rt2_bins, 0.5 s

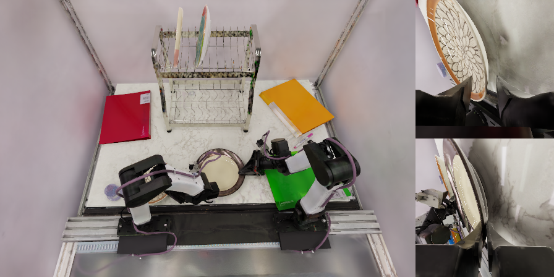R 217 -97 28, 21 84 -50, -4 -50 -86, 6. L 134 220 34, 51 57 -65, -29 -60 -75, 39. Camera -185 47 970, 52 0 -85, -2 -100 -1

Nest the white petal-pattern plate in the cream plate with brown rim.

0 128 128 127 128 128 128 255 127 125 125 129 129 128 255
